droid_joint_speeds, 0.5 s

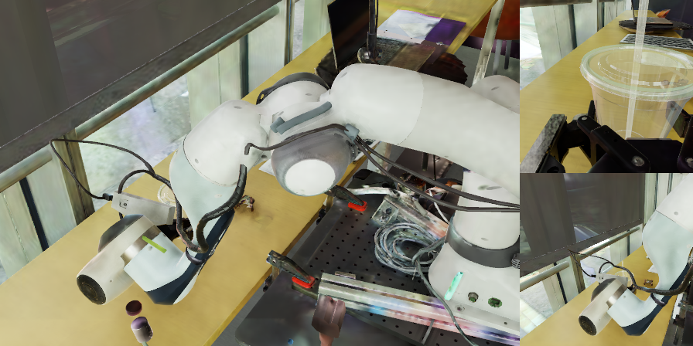R joints 37 73 -7 -71 -59 91 -36, 613 107 61, 20 -95 -22, -98 -21 1, 81. Camera -76 817 936, 44 -65 -62, -83 -56 0

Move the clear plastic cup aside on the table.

[-0.01, -0.07, -0.01, -0.03, -0.04, 0.01, -0.04, 0.08]
